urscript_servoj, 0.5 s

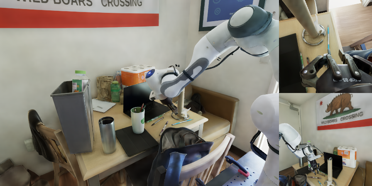R joints 135 -44 -133 -108 -75 111 -38, 593 -151 114, -5 -55 -83, -98 19 -6, 32. Camera -49 512 597, 80 -49 -36, -53 -85 -3
servoj([2.3608, -0.7724, -2.3217, -1.8847, -1.3056, 1.9291, -0.6557])
rq_move(163)

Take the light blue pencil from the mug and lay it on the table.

halt
